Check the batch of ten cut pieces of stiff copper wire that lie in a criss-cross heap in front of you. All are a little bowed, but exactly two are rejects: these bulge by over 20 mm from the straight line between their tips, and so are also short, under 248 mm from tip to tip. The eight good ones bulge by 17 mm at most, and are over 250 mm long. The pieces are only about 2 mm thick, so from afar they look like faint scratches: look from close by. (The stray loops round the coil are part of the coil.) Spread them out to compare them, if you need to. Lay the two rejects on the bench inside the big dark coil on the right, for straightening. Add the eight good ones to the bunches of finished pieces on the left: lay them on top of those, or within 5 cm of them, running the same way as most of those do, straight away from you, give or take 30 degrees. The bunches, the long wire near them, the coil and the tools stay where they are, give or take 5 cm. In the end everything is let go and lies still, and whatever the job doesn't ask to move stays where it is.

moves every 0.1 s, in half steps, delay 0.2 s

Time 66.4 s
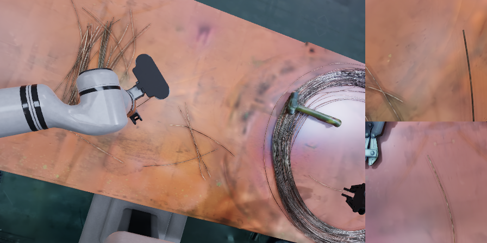C581 R658658197513599500463505407013e614563158 L486665265507600503558499418002e433567248

L400500585498440501500
L407496587500442500500
L414506576500444500500
L428516566500446500500
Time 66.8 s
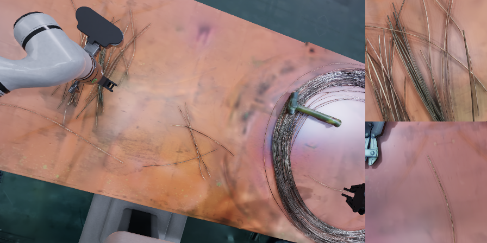C581 R658658197513599500463505407013e614563158 L466664284504600505587499450002e426567246

L458532542500470500500
L487546519499494498500
L503540503
L504528499
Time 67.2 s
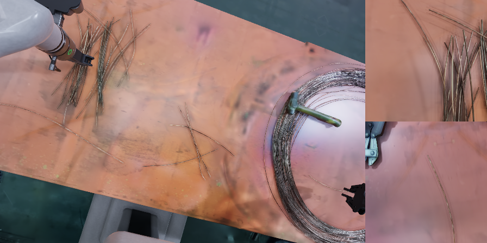C581 R658658197513599500463505407013e614563158 L452669296502600507597500477002e428568246

L506514500500500500514
L504506499500500500513
L502500499500500500509
hold
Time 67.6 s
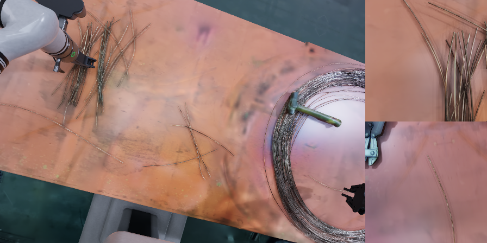C581 R658658197513599500463505407013e614563158 L453673296503600506597499478008e432571246

hold
hold
hold
hold
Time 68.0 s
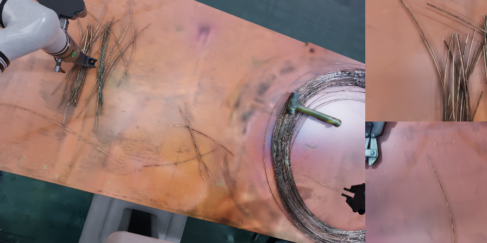C581 R658658197513599500463505407013e614563158 L453673296503600507597499478013e432570246

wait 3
L500476500
L500450500
L511434497501512502500
L524430489501524504500
L537452485502542508500
L540476486503556510500
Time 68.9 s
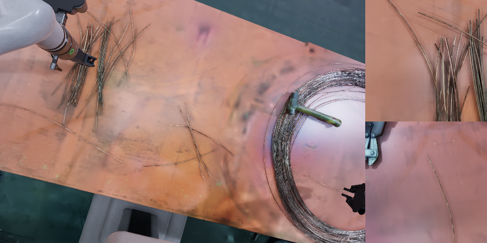C581 R658658197513599500463505407013e614563158 L456663295502600506596499471013e429566247

L550494479502560508500
L557500474502560508500
L559502474502560508500
L561500475502560508500
